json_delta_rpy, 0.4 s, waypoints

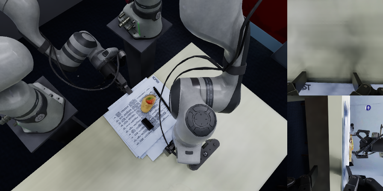R 170 1 -20, 98 -10 -17, 17 -2 99, 58. L 457 -22 2, 3 0 -100, -10 -100 0, 88. Camera 426 -185 755, -25 27 -93, 73 68 0

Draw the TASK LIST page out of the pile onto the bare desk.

{"left": {"position": {"x": -24.0, "y": 2.6, "z": -0.5}, "rotation": {"roll": 0.0, "pitch": 0.1, "yaw": -0.1}}}
